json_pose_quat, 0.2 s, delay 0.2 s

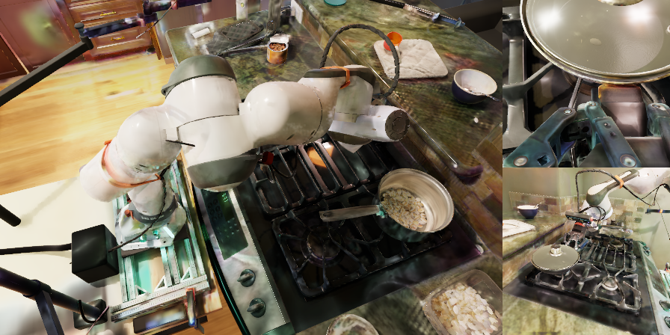R 626 86 76, 10 74 -67, 99 -13 1, 40. Camera 122 -515 840, 18 54 -82, 95 -32 0
{"arm": {"position": [0.626, 0.086, 0.076], "rotation": [0.266, -0.685, -0.605, -0.307], "gripper": 0.040}}

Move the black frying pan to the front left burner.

{"arm": {"position": [0.600, 0.085, 0.131], "rotation": [0.269, -0.684, -0.605, -0.306], "gripper": 0.000}}
